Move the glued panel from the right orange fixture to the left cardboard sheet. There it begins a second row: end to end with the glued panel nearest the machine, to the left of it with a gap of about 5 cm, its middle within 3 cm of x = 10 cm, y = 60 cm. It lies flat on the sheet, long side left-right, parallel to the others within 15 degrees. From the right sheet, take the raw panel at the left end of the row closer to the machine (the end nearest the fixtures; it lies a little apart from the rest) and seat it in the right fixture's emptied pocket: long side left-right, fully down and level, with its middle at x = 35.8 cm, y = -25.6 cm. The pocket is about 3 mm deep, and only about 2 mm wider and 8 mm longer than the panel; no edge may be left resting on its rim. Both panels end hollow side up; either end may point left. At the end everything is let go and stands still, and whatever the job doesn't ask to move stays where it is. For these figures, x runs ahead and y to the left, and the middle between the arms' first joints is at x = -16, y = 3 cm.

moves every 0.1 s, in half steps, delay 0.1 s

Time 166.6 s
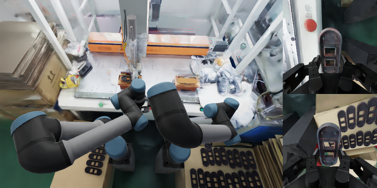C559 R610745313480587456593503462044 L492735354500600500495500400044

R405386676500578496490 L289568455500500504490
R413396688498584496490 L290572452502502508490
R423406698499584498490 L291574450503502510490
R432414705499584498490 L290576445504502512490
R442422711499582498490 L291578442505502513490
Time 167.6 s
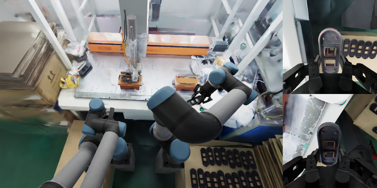C559 R591719373457589484536500407044 L430757340491599505492504400044

R478462720500572500490 L300598438504502516490
R480472716499574498490 L303606443504502516490
R485496682500560500490 L311622459505502518490
R489518651500544500490 L319636473505504518490
R491530608500528500490 L346656504508504519490
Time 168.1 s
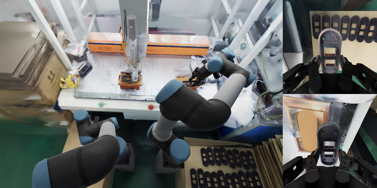C559 R589716404454589499501500400044 L401772334483598508490507401044

R494536575500514500490 L372670531508504520490
R497534549500508500490 L416670560508504520490
R497528533 L453666579508504519490
R498522522 L482636577506502515490
R498516514 L501608570504502512490
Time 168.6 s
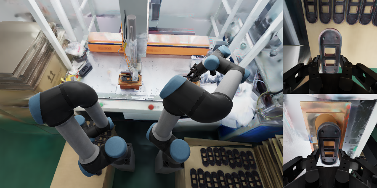C559 R589721413455589502495500400044 L386795342474596513487510401044

R498512510 L505574549502502508490
R497510506 L507546530
R496506505 L504526516
R496504502 L502514508
R496502502 L500508504
